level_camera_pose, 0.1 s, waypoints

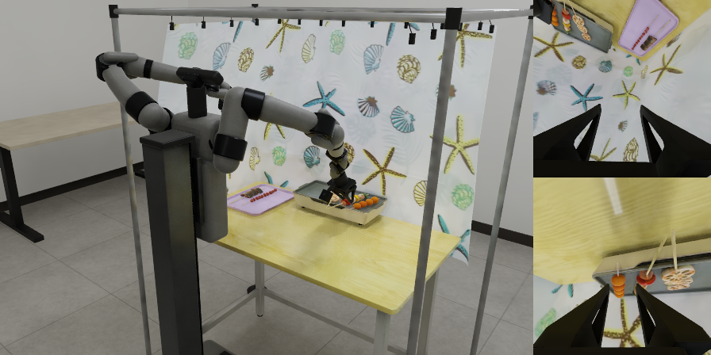R 320 736 1772, 37 89 27, -60 1 80, 41. L -95 393 1812, 38 65 66, -92 23 31, 60. Camera 858, 0 34 94, 100 0 0
R580684693537589527440501580041 L476598703538565566408523531060

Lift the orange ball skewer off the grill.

R582684693535590527439499580042 L476598703538565566408522531060
